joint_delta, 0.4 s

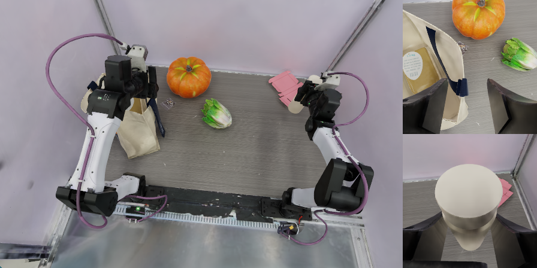R joints -8 77 49 20 -3 3, 441 -355 243, 99 -8 -15, -9 -99 -5, 59. L joints -4 63 81 -47 4 -3, 306 267 341, 86 -14 -49, -11 -99 8, 58. Camera -196 45 929, 49 3 -87, 9 -100 2

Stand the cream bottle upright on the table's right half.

R442582453624522478459 L546547559412427500501
